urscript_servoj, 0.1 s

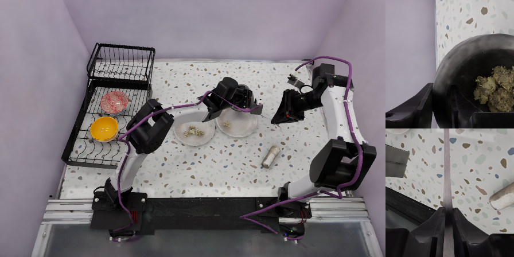R joints -11 87 80 -74 -36 -6, 268 -251 196, 23 55 -80, 5 -83 -55, 9. L joints -49 126 92 14 4 67, 436 -160 148, 57 -74 -35, -53 0 -85, 17. Camera -195 32 942, 49 1 -87, 4 -100 1
servoj([-0.1850, 1.5139, 1.3922, -1.2921, -0.6257, -0.1116]) # right
rq_move(227) # right
servoj([-0.8551, 2.1941, 1.5971, 0.2395, 0.0617, 1.1688]) # left
rq_move(206) # left

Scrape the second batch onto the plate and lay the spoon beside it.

servoj([-0.2208, 1.4720, 1.3822, -1.3427, -0.6718, -0.1586]) # right
rq_move(255) # right
servoj([-0.8517, 2.1874, 1.5924, 0.3610, 0.0719, 1.1733]) # left
rq_move(255) # left
